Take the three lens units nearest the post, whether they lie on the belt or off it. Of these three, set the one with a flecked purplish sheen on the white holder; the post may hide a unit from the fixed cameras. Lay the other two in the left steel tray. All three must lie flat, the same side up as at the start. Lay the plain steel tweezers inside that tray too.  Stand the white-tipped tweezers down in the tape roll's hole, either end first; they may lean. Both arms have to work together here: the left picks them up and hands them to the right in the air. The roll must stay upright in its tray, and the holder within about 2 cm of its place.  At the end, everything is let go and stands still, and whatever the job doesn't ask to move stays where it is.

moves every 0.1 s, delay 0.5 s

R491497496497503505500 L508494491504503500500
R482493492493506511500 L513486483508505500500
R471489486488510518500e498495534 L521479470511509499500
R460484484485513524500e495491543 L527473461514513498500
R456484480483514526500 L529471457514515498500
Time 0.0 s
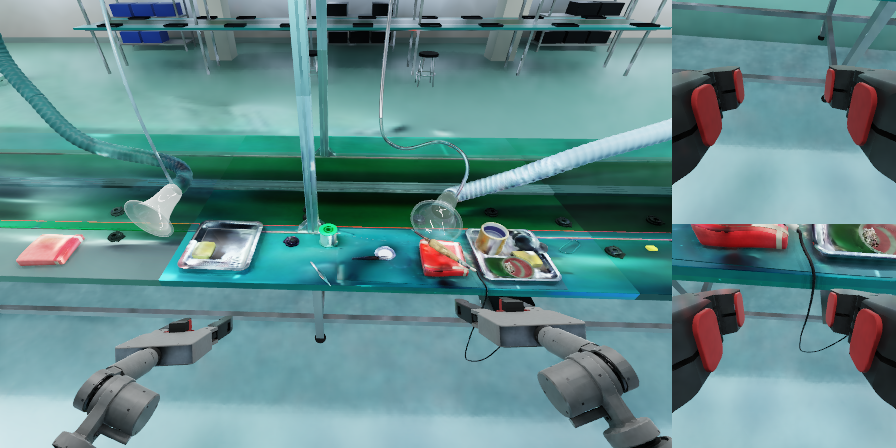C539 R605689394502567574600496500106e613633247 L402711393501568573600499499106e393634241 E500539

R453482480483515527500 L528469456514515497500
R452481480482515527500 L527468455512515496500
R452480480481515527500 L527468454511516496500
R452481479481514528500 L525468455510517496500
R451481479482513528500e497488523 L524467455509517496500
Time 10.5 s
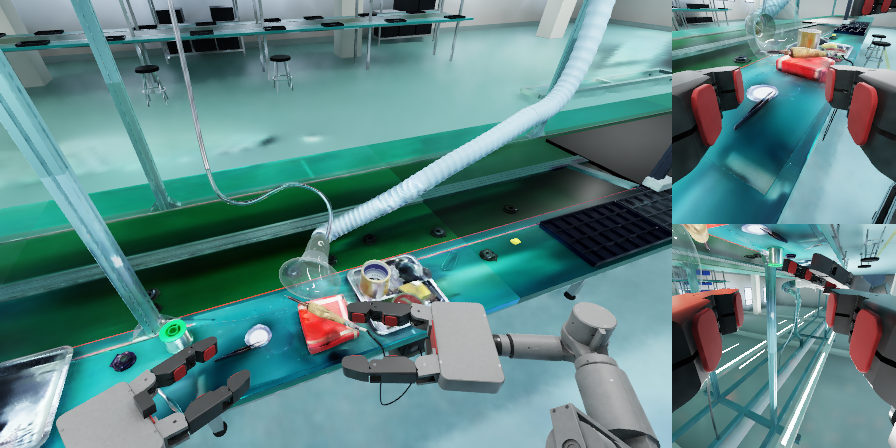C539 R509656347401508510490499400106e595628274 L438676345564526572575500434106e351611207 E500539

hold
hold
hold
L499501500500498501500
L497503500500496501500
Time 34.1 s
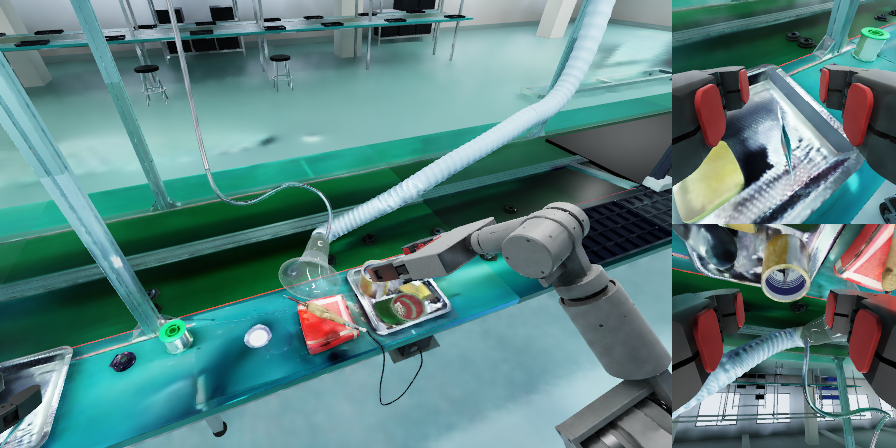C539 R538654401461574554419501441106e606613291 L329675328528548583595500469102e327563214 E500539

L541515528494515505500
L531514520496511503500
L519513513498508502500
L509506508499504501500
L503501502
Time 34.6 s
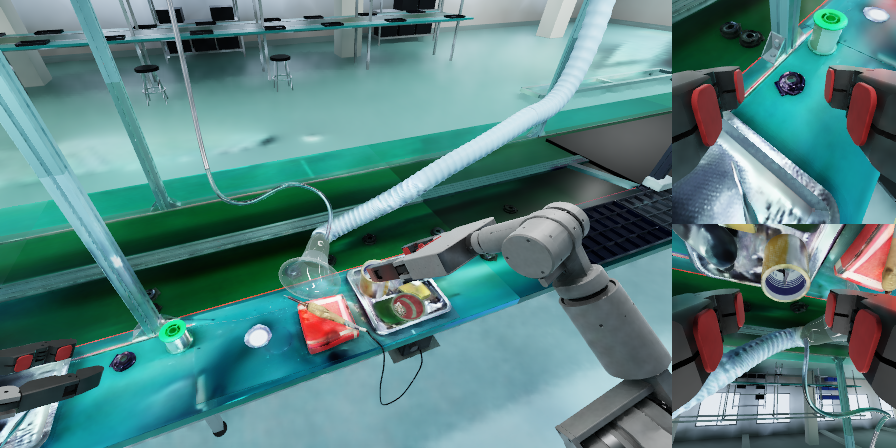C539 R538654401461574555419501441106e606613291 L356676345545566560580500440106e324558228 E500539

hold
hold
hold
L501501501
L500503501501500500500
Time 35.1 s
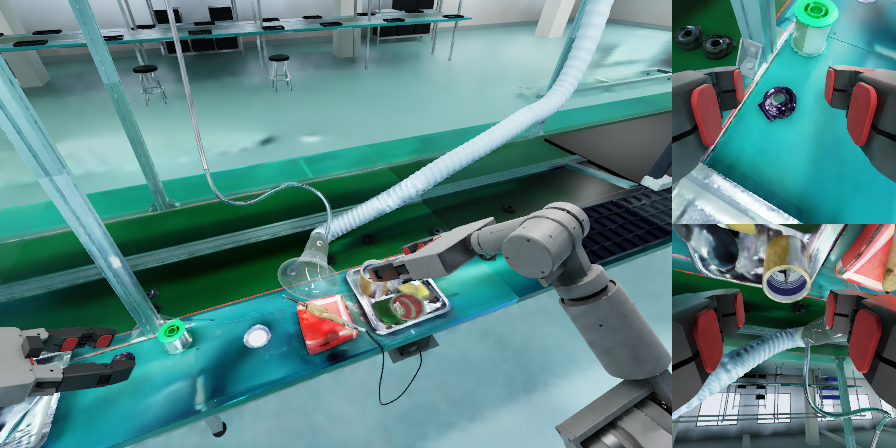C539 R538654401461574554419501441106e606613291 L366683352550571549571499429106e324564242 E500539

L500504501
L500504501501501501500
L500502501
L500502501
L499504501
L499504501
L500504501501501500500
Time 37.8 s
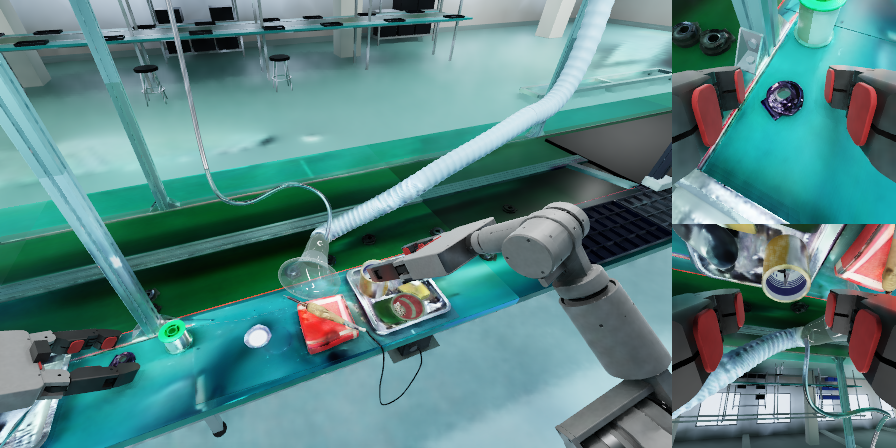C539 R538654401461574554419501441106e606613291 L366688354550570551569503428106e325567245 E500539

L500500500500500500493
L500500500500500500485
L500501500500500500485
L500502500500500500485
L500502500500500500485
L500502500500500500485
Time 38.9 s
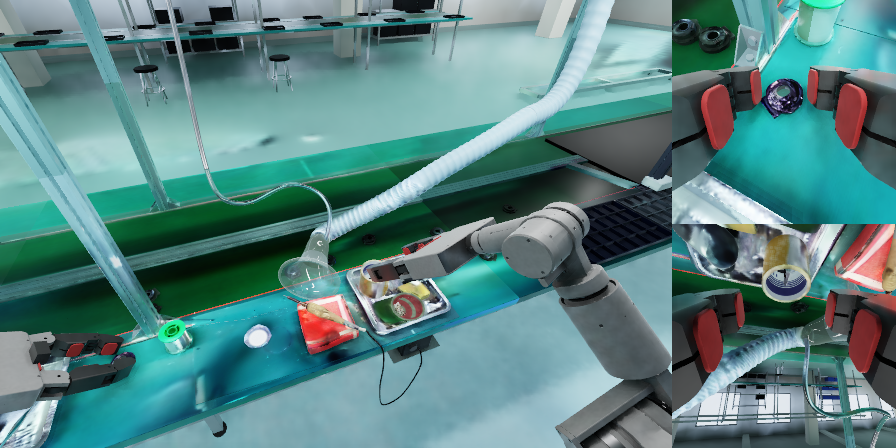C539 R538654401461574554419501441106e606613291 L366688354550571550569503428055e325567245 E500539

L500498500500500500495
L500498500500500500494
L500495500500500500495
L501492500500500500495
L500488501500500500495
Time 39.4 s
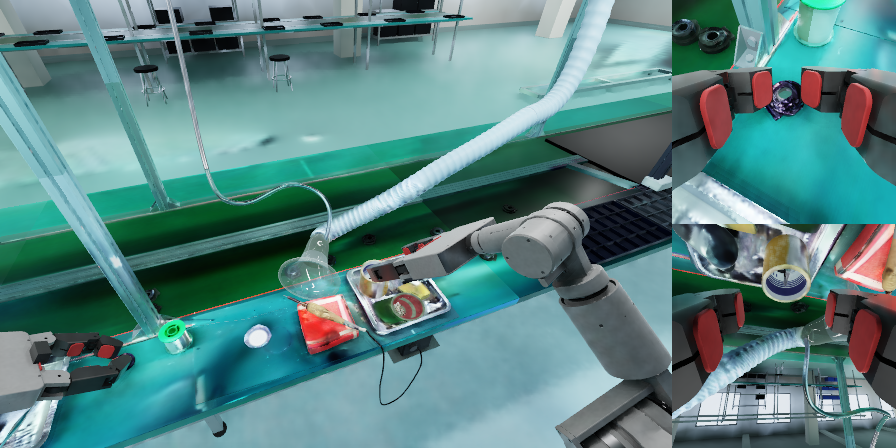C539 R538654401461574554419501441106e606613291 L366689354550571550569503428020e325567245 E500539

L500484501
L500490500
L500498500
hold
hold
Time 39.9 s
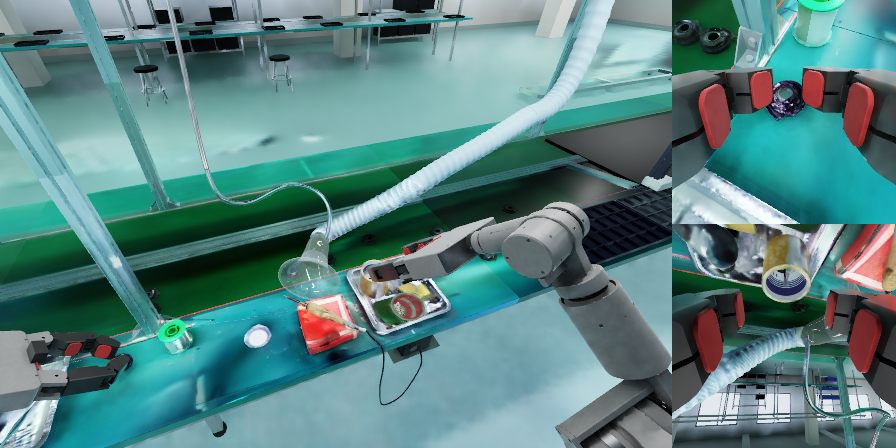C539 R538654401461574554419501441106e606613291 L365687353549571550569502428017e324566244 E500539

hold
L505488499501501500494
L510476499
L526470499502503498494
L540468498503506498494
L551474500502507498494
L558481503502508498494
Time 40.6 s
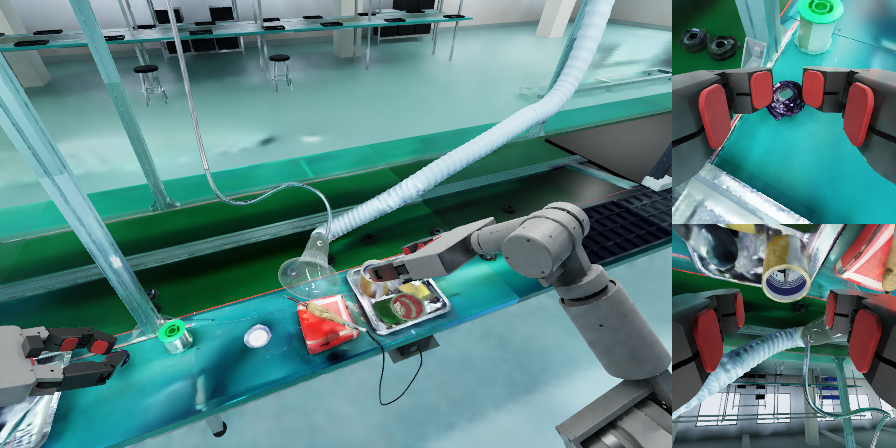C539 R538654401461574554419501441106e606613291 L365683354549571550569503428017e324564242 E500539

L558490506501508499495
L560496509501508500495
L560503512501508500495
L560507514500509500495
L559513517499509501500
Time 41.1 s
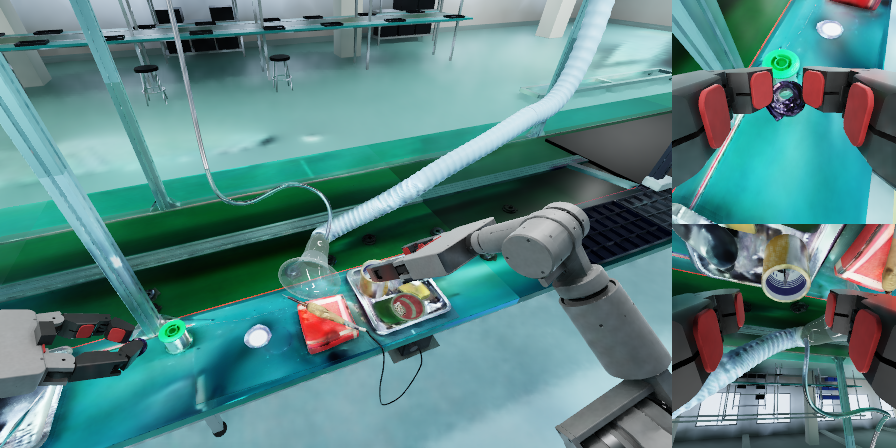C539 R538654401461574554419501441106e606613291 L385668353556568548563503422017e324562239 E500539

L557517518498509501500
L500500500500500500500
L500500500500500500499
L509505508
L508502502
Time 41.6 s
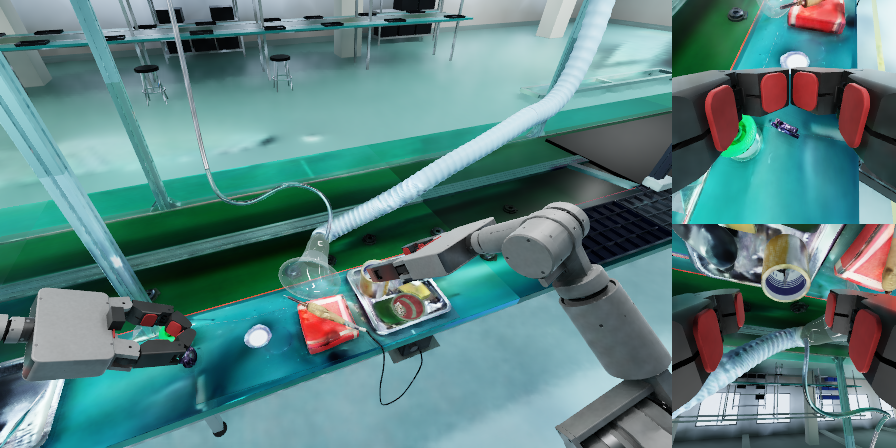C539 R538654401461574554419501441106e606613291 L418669359564567538550503413002e326567254 E500539

hold
hold
hold
hold
R500491501 L490496494500503501540
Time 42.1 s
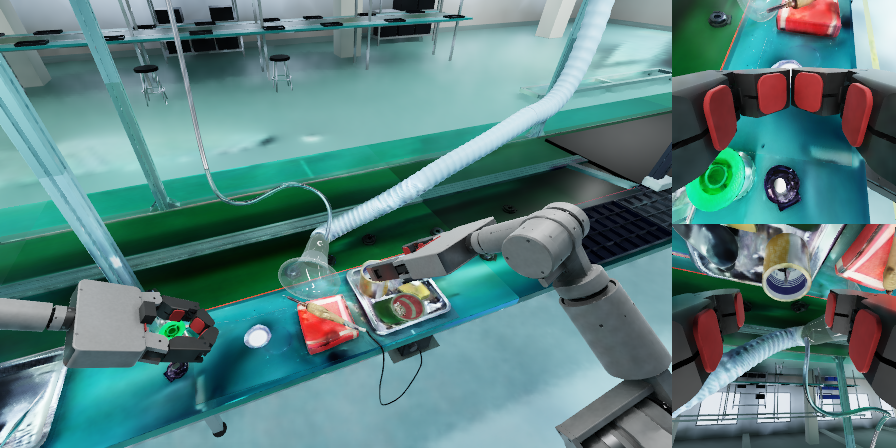C539 R538654401461574555419501441106e606613292 L427672362565568534545502411002e330568265 E500539

R500483501 L480492487500505503540
R499475500 L468489478500508505540
R499471500 L459487471500511506540
R500476500 L453489468501513507540
R500482500 L452491467501514507529
R500491500 L452494466500514507524
R499497500 L452496465500515507505
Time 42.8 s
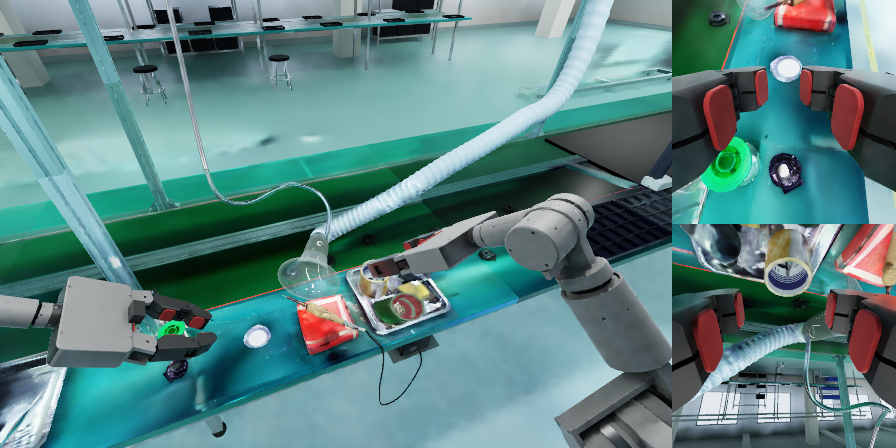C539 R538649401461574555419501441106e605611294 L420669358565570531540503409047e329567262 E500539

R499500499 L451497465499515507500
R500500500 L452498465499515506500
L452499465499515506500
L452499466499515507500
L452498466500516507500
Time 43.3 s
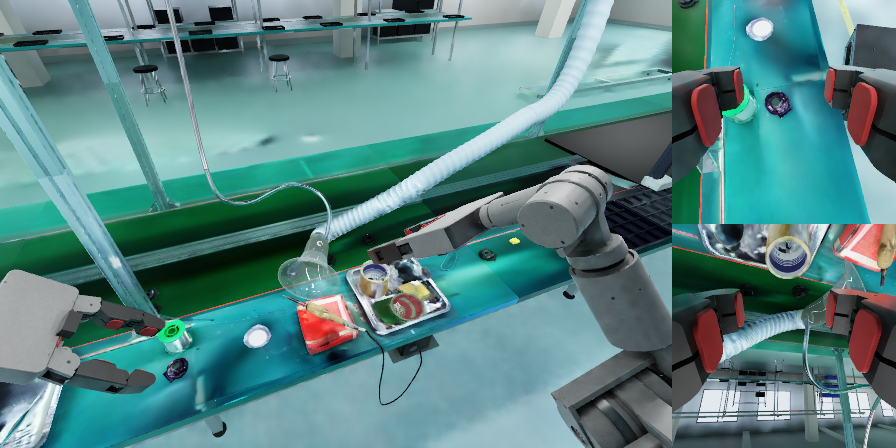C539 R538639402461574555419501441106e605606298 L395665341561578516516508402106e326562256 E500539

L452498466500516506500
L452498466499516506500
L452497465499516507500
L457496469499514506500
L461497473499513506500e501491504
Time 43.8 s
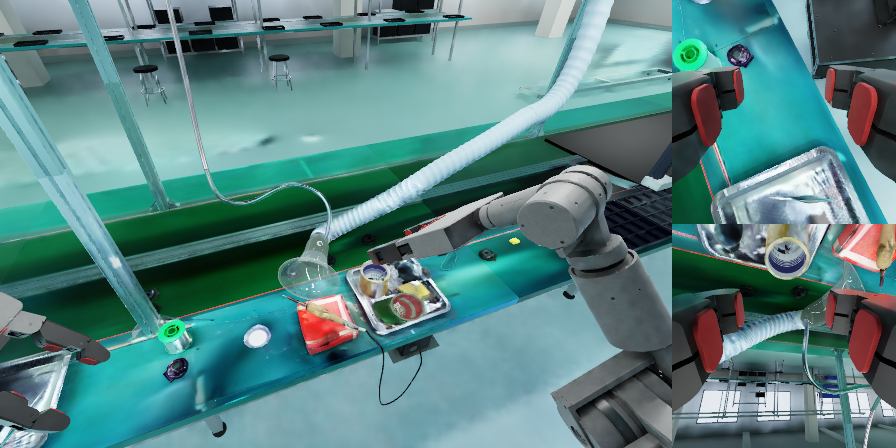C539 R538639402461574555419501441106e605606298 L368664322553585498486507401106e326560258 E500539

L471497479499510504500
L479496487500507502500
L489499493500503502500
L498500498
hold
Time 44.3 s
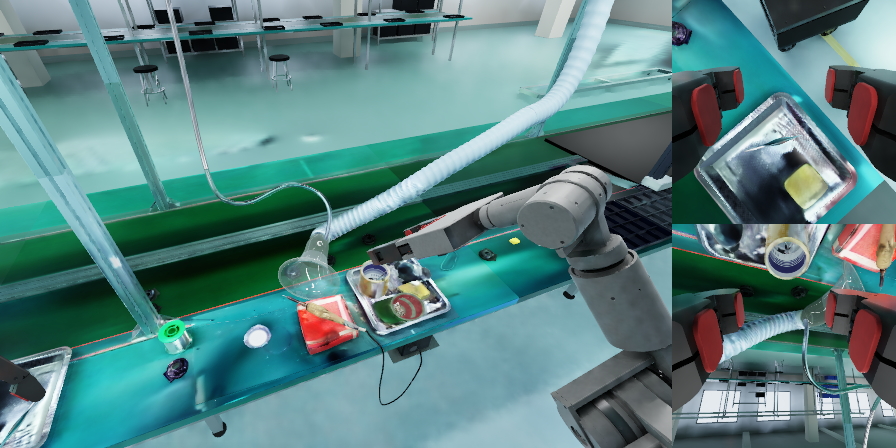C539 R537639401461574555419501441106e605606298 L343662304540590484458502409106e327557260 E500539

hold
hold
B503504495
B505508490
B508512487
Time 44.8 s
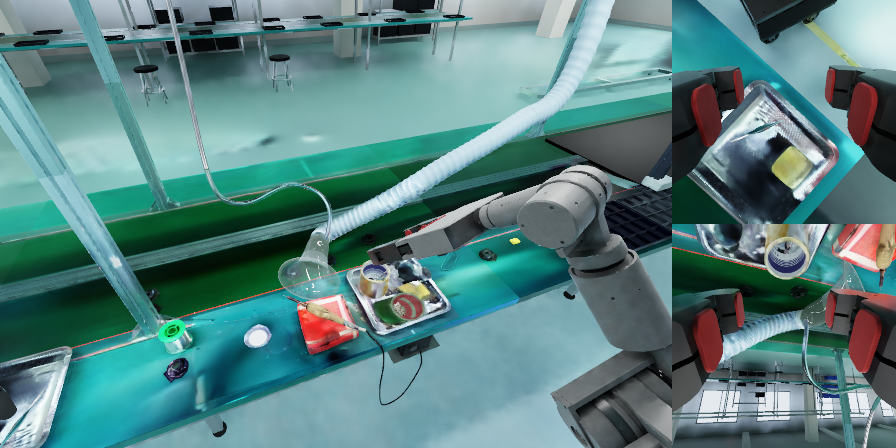C539 R538639401461574555419501441106e604606298 L336662299535592480450500413106e327555260 E500539

B510515483
B511516482
B511517481
B511517480
B511517480
B511517480
B511517480
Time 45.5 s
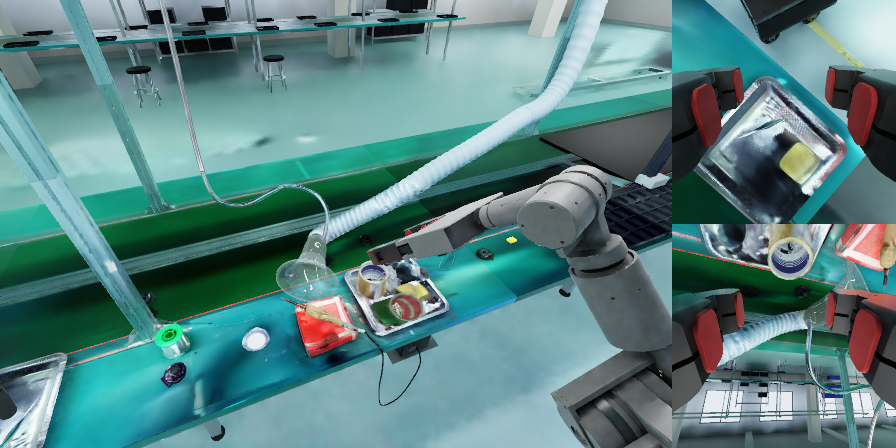C540 R537642402461574555419501441106e604609299 L335665299535592480450500413106e326558260 E500539

B511516481
B511516481
B511516481
B511517480
B511517480
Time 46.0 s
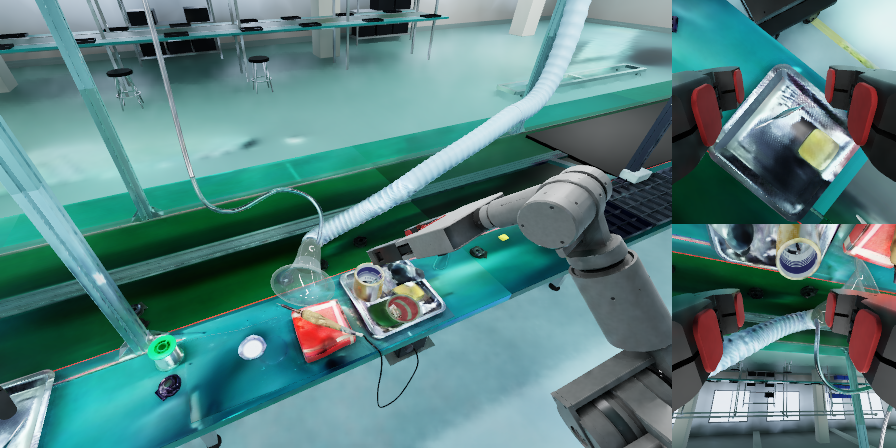C539 R534640398460574555419501441106e601607296 L333663295535592480451500413106e324556256 E500539

B511517480
B511517480
B510517480
B510517480
B510517480
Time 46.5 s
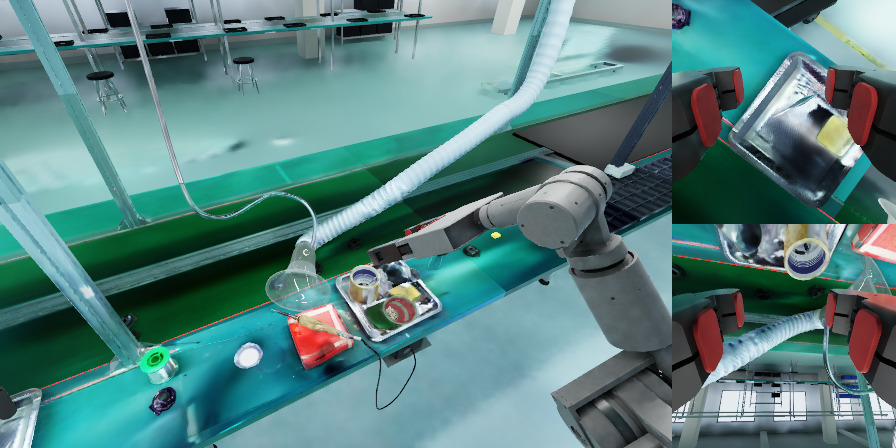C540 R536643397461574555419501442106e603610293 L334666296535592480450500414106e325559257 E500539

B511517480
B511517481
B511517481
B511517481
B511517480
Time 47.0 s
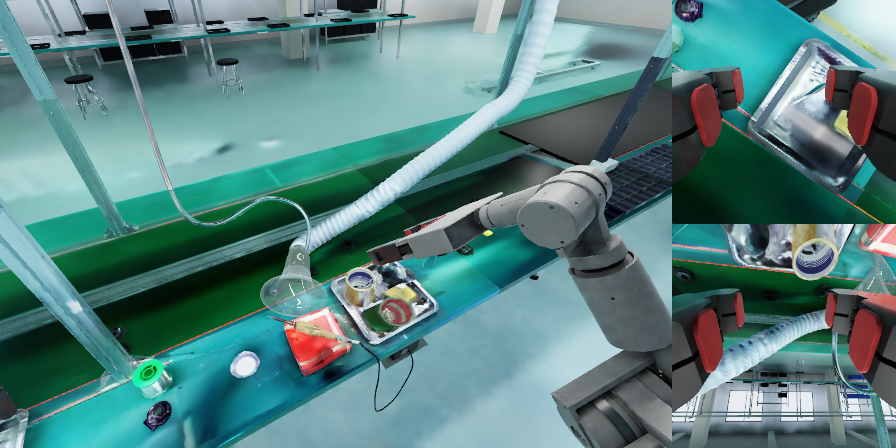C539 R534645401460574554420501440106e602611298 L333667296535592480451500413106e325561257 E500539

B511516480
B510516480
B510517480
B510517480
B511517480
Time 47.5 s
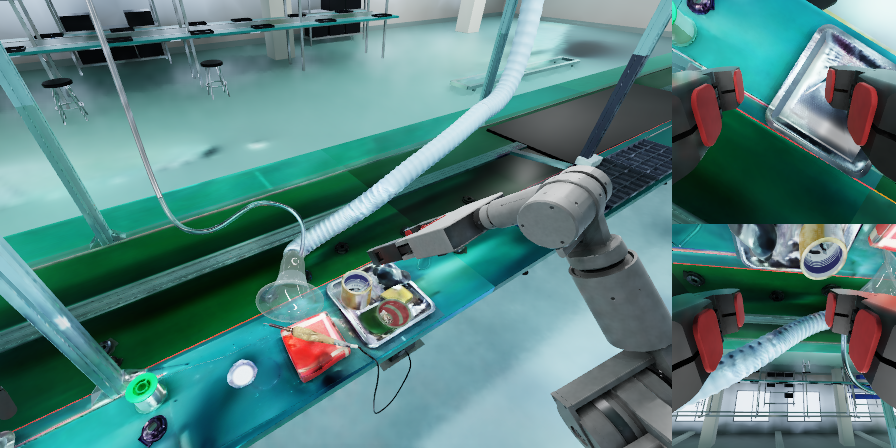C539 R538640401461574555419501441106e605607298 L337663298535592480451500413106e328556259 E500539

B511517480
B511517480
B508513485
B505509490
B502505494
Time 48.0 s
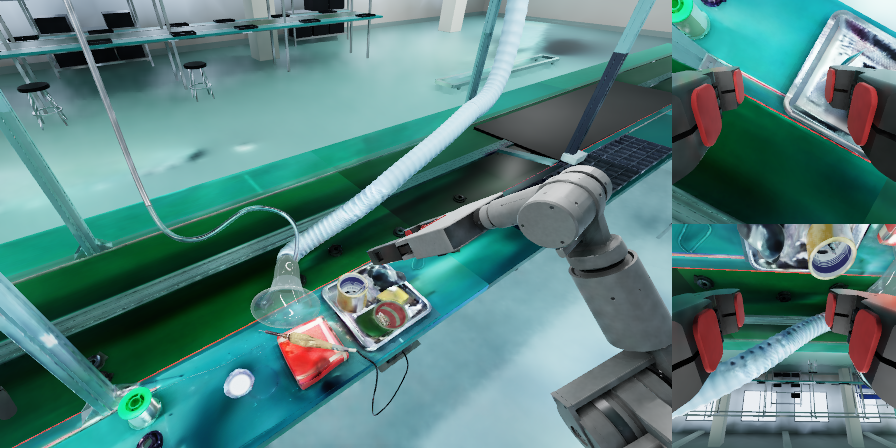C539 R535641397462574555418501442106e601608293 L333663297535592479449500414106e323557259 E500539

hold
hold
hold
hold
hold
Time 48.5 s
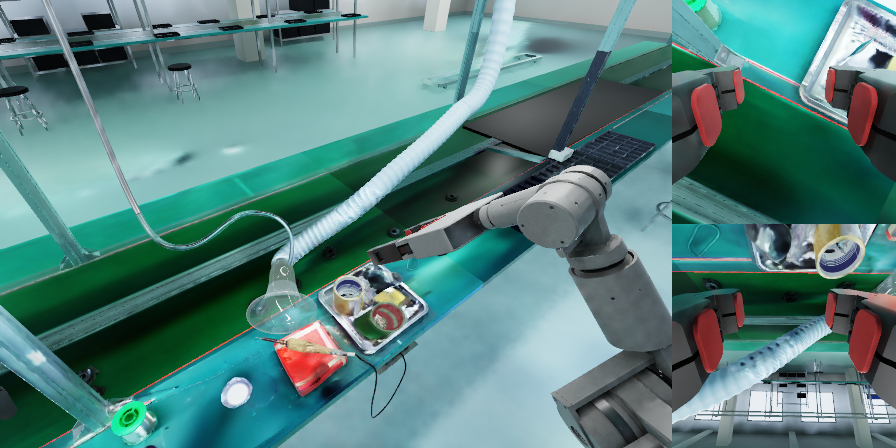C540 R535643399461574555419501441106e602609296 L333665296535592480450500413106e324558257 E500539

L504506509500502500500
L508512518500504501500
L515519529501507502500
L520525537502508503500
L525528541502510503500
L529528540502513503500
L529526532502513503500
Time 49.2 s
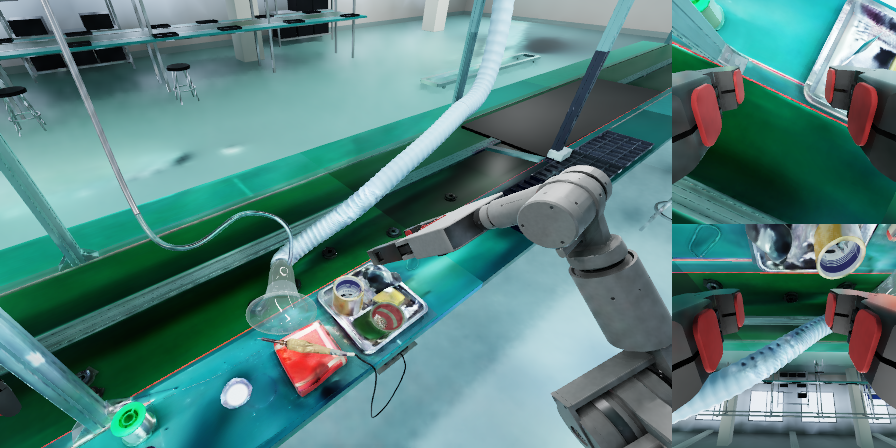C540 R535643399461574555419501441106e602609296 L335666299535592479449500414106e326558261 E500539

L528523525502513502500
L521519516501510501500
L515516508501507501500
L507509503501503501500e504498505
L501502500e502496503
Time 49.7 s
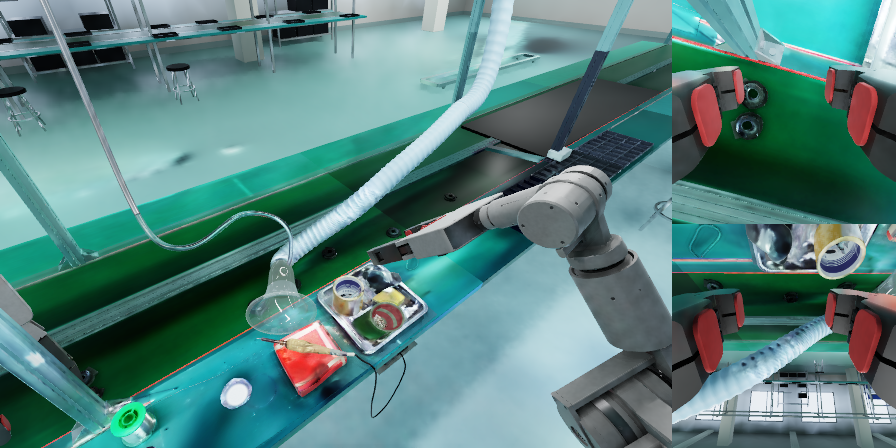C540 R535643399461574555419501441106e602609296 L347679319525594477434500425106e334560278 E500539

hold
hold
hold
hold
L500502501500499500500
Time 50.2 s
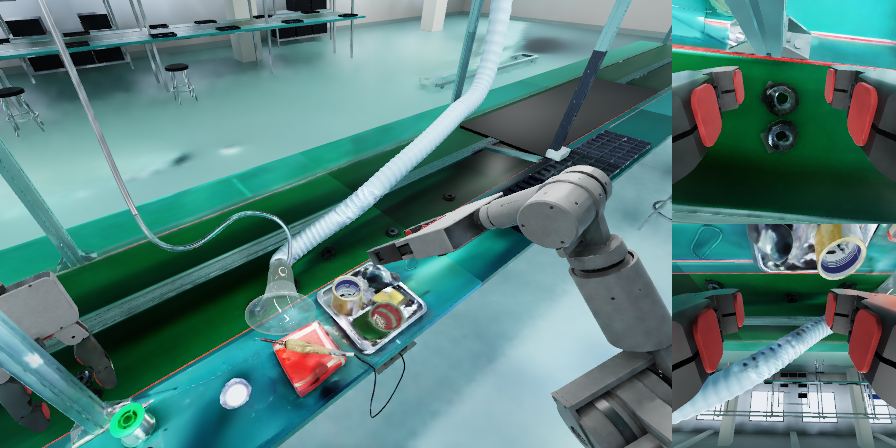C540 R535643399461574555419501441106e602609296 L354687324520595476424499435106e340561286 E500539

L500503502500497499500
L500504501500496499500
L500504501500497500500
L500503502500497500500
L500502502
L499503501500498500500
L499503501500497500500
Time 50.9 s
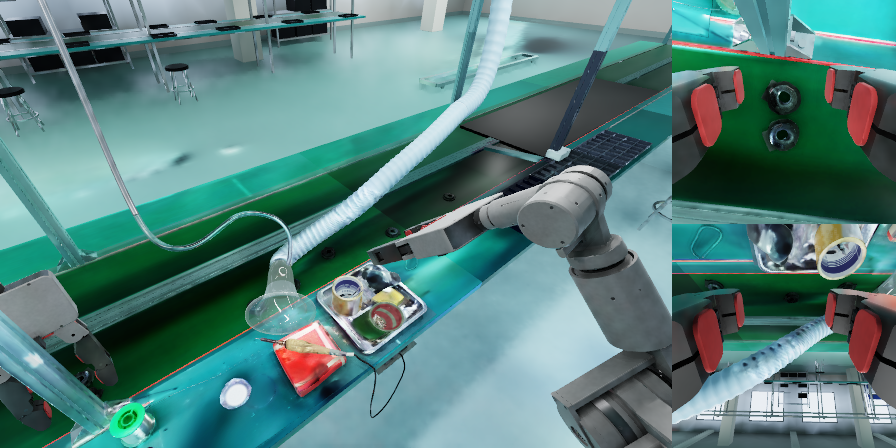C540 R535643399461574555419501441106e602609296 L355687325521595477426500432106e340561286 E500539

L500503501500496500500
L500504502500496500500
L499504502500497500500
L500502501
L500502500
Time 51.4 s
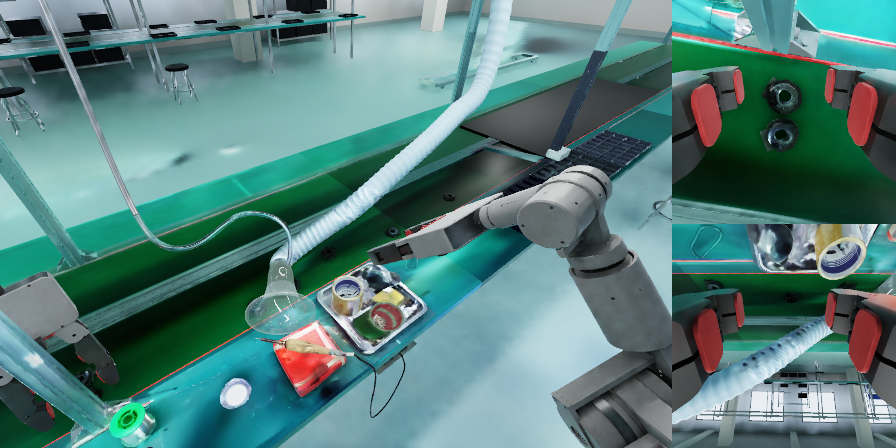C540 R535643399461574555419501441106e602609296 L355689326523595478429500429106e340562286 E500539

L500504500
L500504500
L500504500
L500503500
L500503500
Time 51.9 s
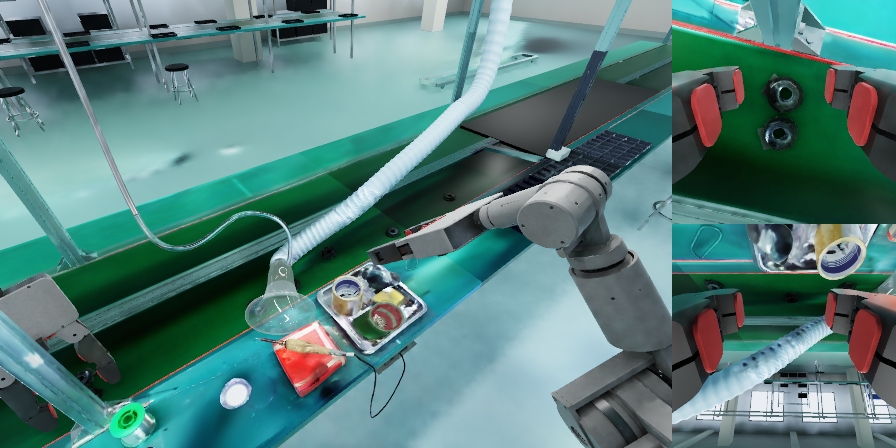C540 R535643399461574555419501441106e602609296 L354690327524595479433500426106e340563286 E500539

L500503500
L500502500
L500502500
L500503500
L500503499
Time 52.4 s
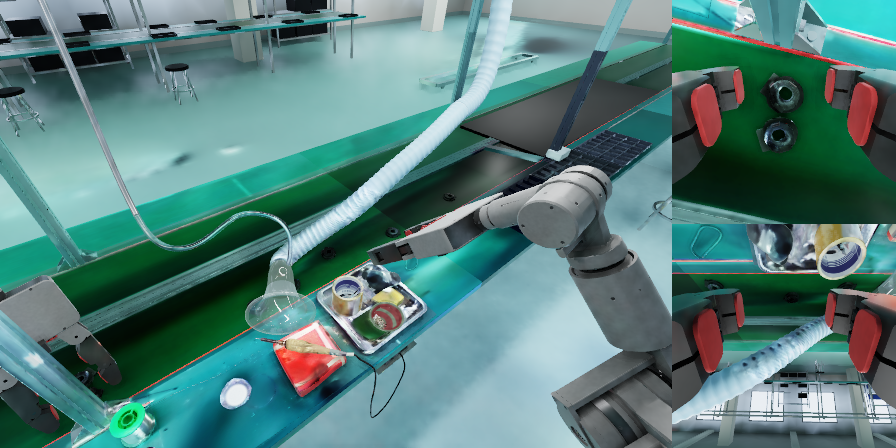C540 R535643399461574555419501441106e602609296 L354692327524595479434500425106e340564286 E500539

hold
L500502500
L500502500
L500502500
L500502500
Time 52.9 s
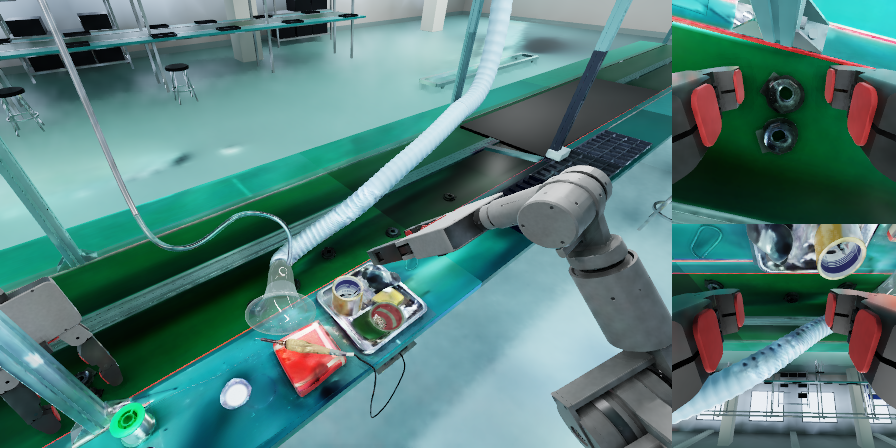C540 R535643399461574555419501441106e602609296 L354694327524595479434500425106e341565286 E500539

L500502500
L500500500
hold
hold
hold
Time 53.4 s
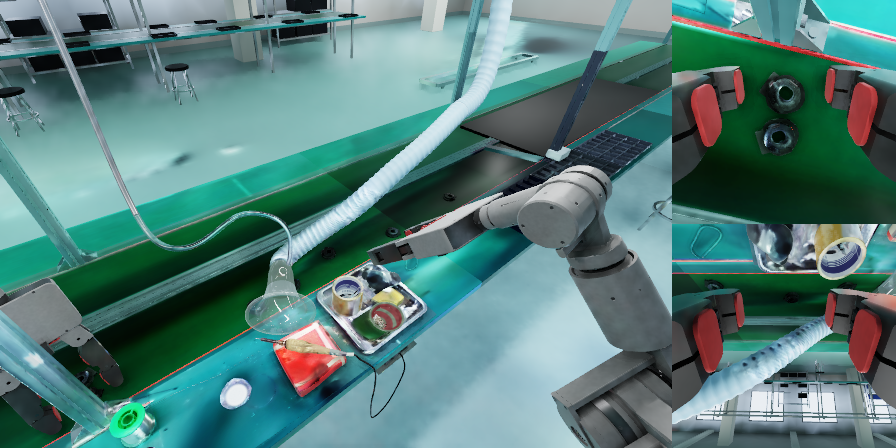C540 R535643399461574555419501441106e602609296 L354694327524595479433500425106e341565286 E500539

hold
L500500500500500500493
L500500500500500500493
L500500500500500500485
L500501500500500500485
L500502500500500500485
L500502500500500500485
L500501499500500500485
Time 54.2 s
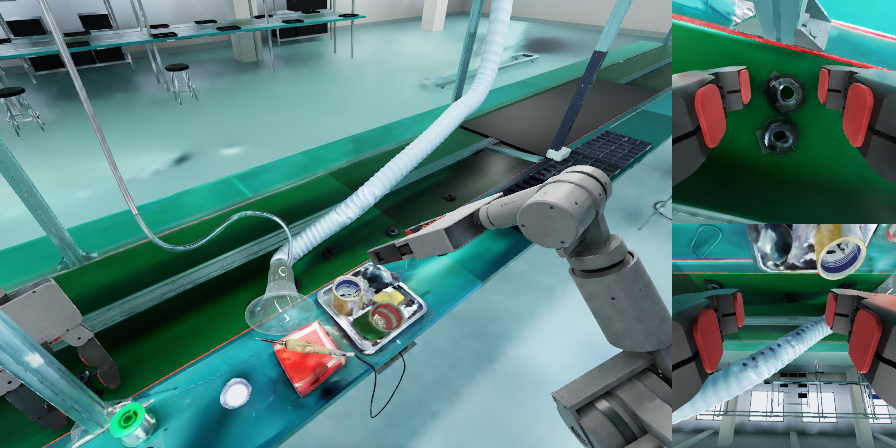C540 R535643399461574555419501441106e602609296 L354694327524595479434501425097e341566286 E500539

L500501500500500500485
L499500500500500500485
L499498500500500500485
L500498500500501500485
L500498500500501500487
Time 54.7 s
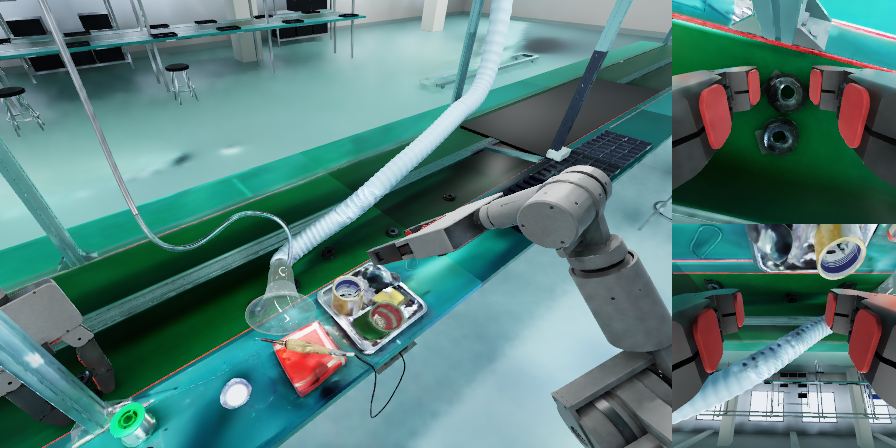C540 R535643399461574555419501441106e602609296 L354695327524595480434501425055e341566286 E500539

L500498500500500500490
L500498500500500500492
L500495500500500500493
L500492500500500500493
L500488501500500500494
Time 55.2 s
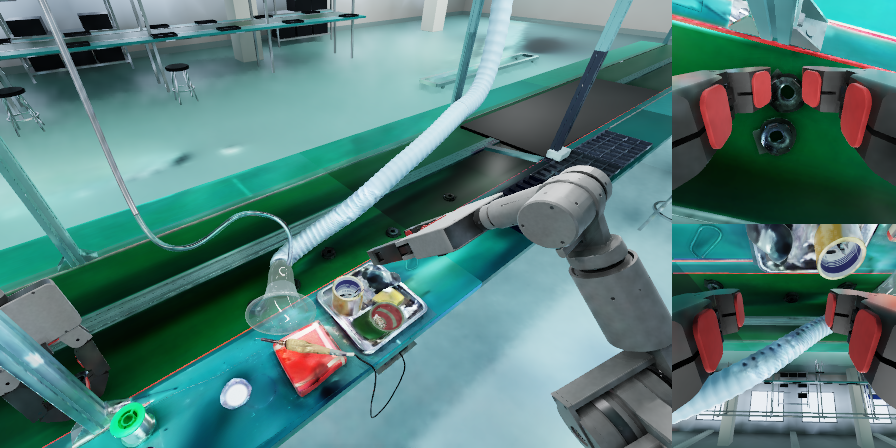C540 R535643399461574555419501441106e602609296 L354695326523595479433500425025e341566287 E500539

L500485500500500500495
L500491500
L500498500
hold
hold
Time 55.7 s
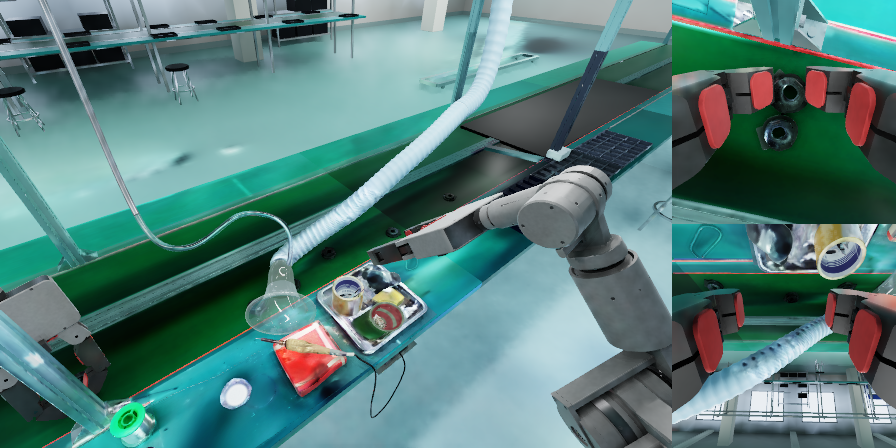C540 R535643399461574555419501441106e602609296 L354692327523595479433500426019e341564286 E500539

hold
L495495495
L490490489
L480488475500499500493
L472488463499498499493
L468489456
L468490452
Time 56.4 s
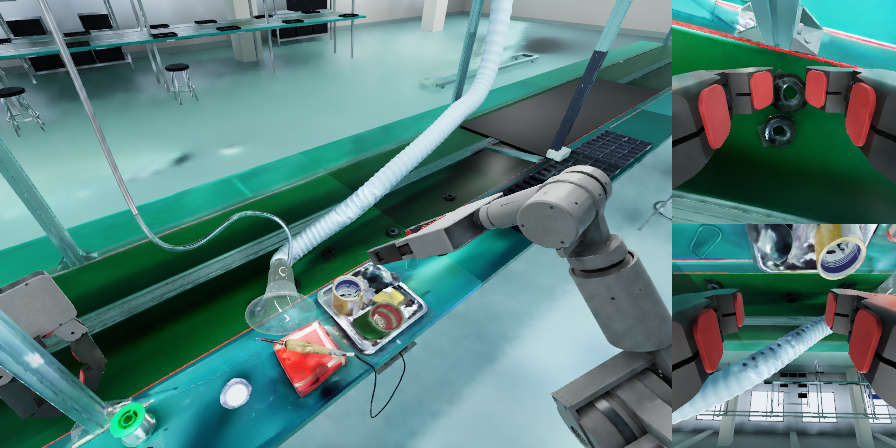C540 R535643399461574555419501441106e602609296 L353688327523595479433500426019e339562284 E500539

L469491450500499501493
L470492449
L471494448
L472496447500499500493
L474500447
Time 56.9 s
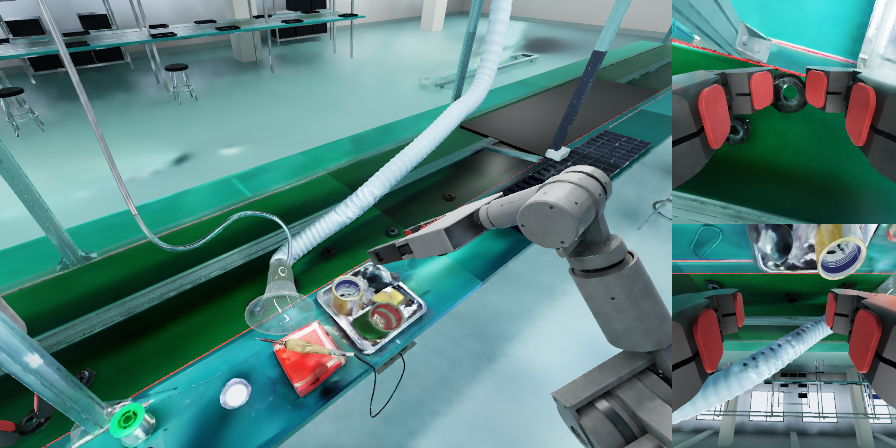C540 R535643399461574555419501441106e602609296 L341682309524595479435500424019e329560268 E500539

L475502446500498500493
L477508447
L479513450501499501493e506523459
L485520463e507520470
L490526475
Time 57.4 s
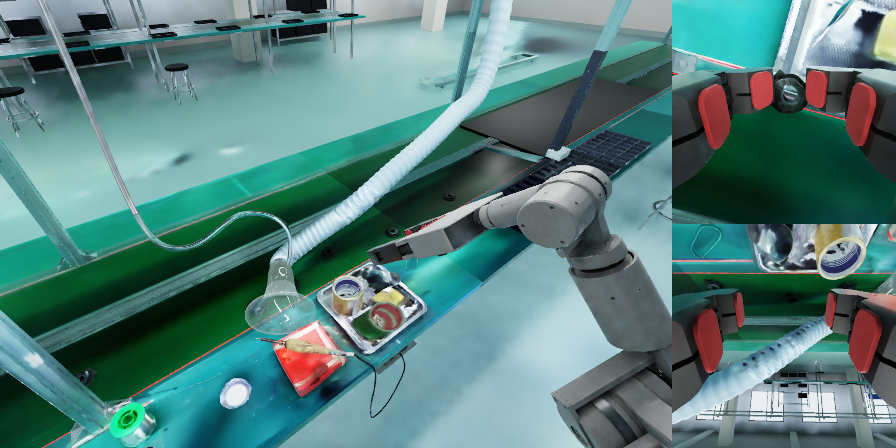C540 R534643399461574555419501441106e602609296 L326679281524595479436499423019e322564241 E500539

L495523487
L498520495
L499511499
L500502500
hold
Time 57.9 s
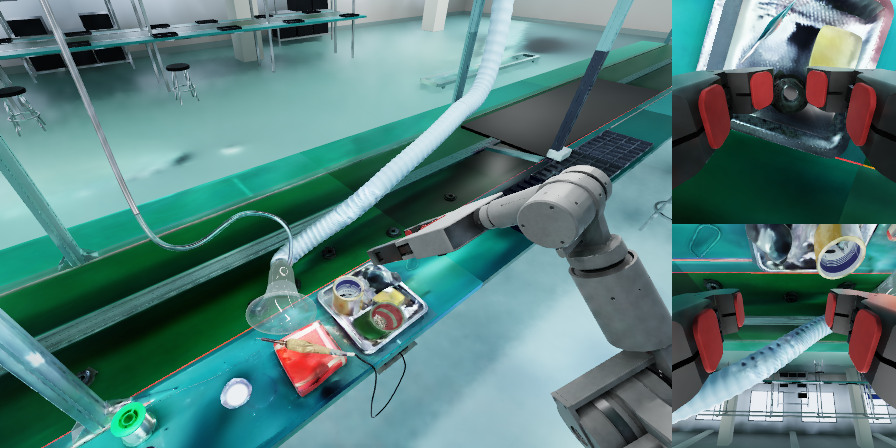C540 R534643399461574555419501441106e602609296 L316686256524595479437499422019e323573221 E500539

hold
hold
hold
hold
L500499500
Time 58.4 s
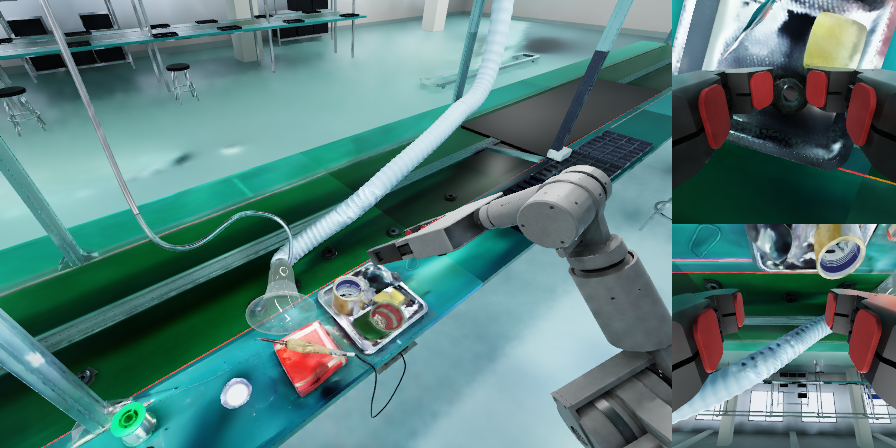C540 R535643399461574555419501441106e602609296 L315692254524595479437499423019e324574220 E500539

L500498500500499500540
L500496500500499500540
L500491500500500500538
L500487500500500500511
L500484499500500500521
L500482499500500500526
L502484507499496500528
L504486515499493499534
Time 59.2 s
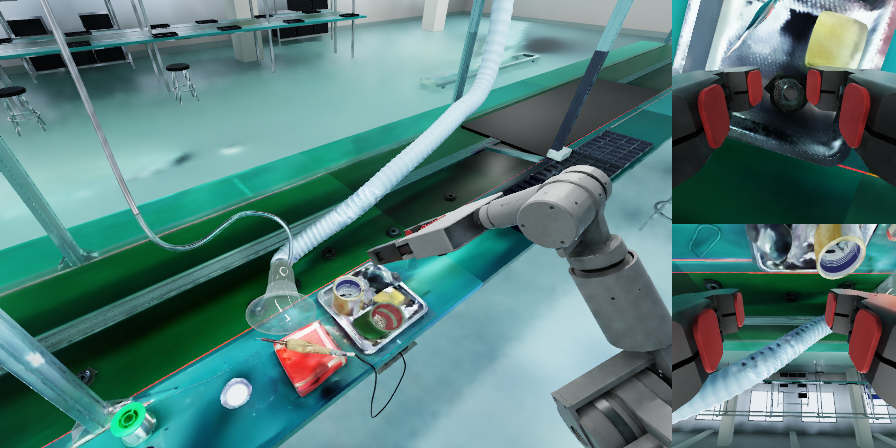C540 R535643399461574555419501441106e602609296 L315690255524595481437500422058e324574219 E500539

L510488532499485498506
L514489546499478497500
L517492554499474495500
L518494557499472494500
L519496559499471493500
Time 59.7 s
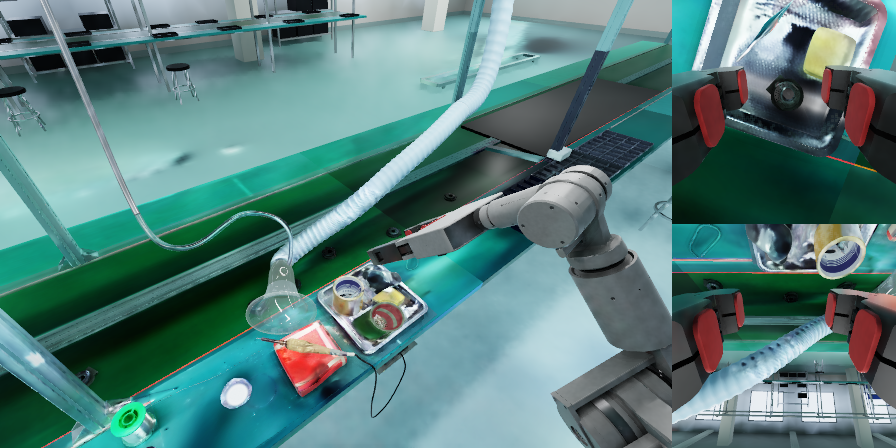C540 R535643399461574555419501441106e602609296 L315682256525595481440499420104e323573221 E500539

L519498560500471493500
L519501559500471492500
L520503558501470491500
L520504558503469490500
L520505557504470490500
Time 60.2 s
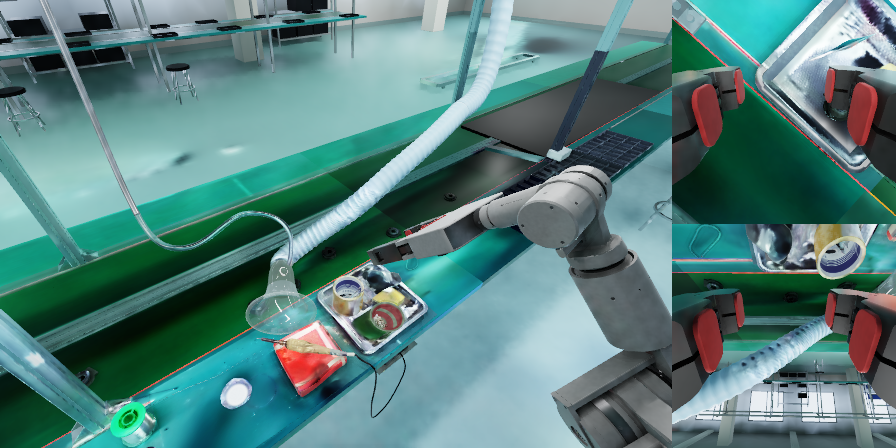C540 R535643399461574555419501441106e602609296 L324678281539592492482499402106e321568234 E500539

L520508555505470490500
L519510553506470490500
L516510543506476491500
L512509534506480493500e507525472
L508509523504486496500e507521479
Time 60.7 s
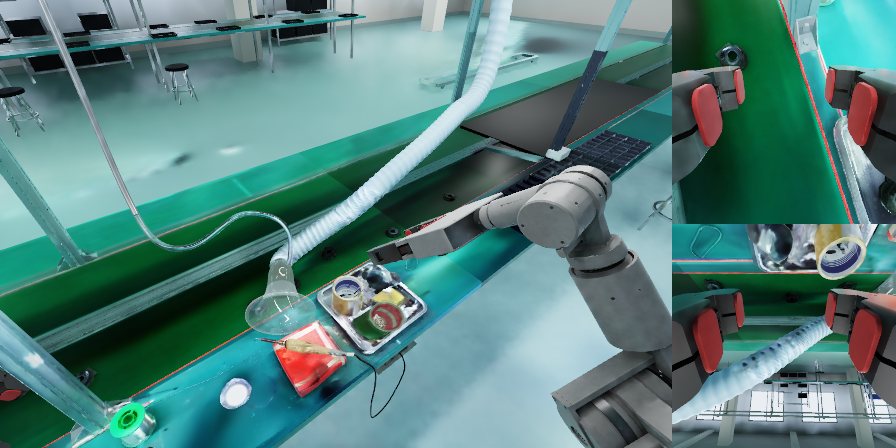C540 R535643399461574555419501441106e602609296 L334679313550584520538500407106e321568239 E500539

L505508515504492497500
L502504507502497498500
L500500502
hold
hold
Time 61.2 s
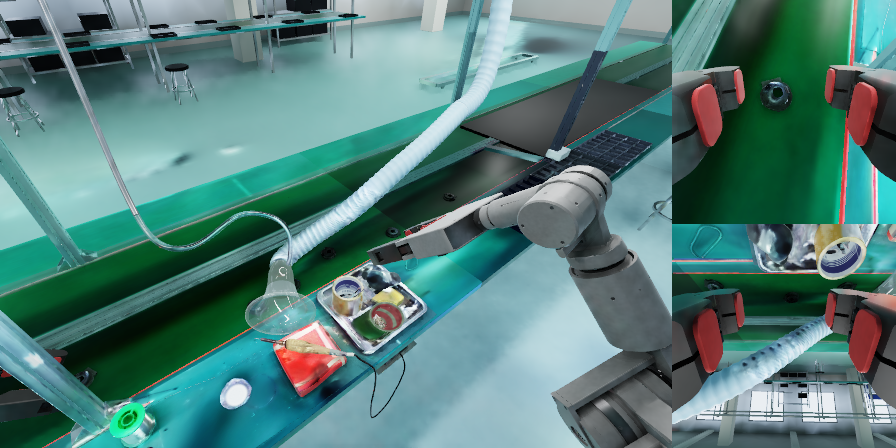C540 R534643399461574555419501441106e602609296 L343685336546573550575499433106e323578224 E500539

hold
L500502501
L500503501500500501500
L500504501
L499504501501501501500
